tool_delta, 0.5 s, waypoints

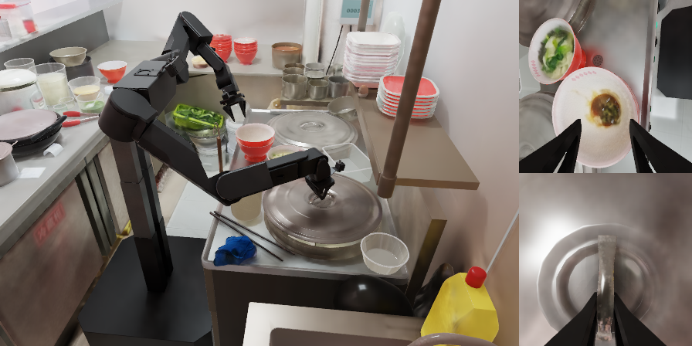R 223 809 1037, 20 98 9, 45 -1 -89, 15. L -90 699 1457, 35 80 -49, -92 40 1, 48. Camera 903, 0 56 83, 100 0 0

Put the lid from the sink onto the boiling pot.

R502494511505500500530 L500500500500500500502
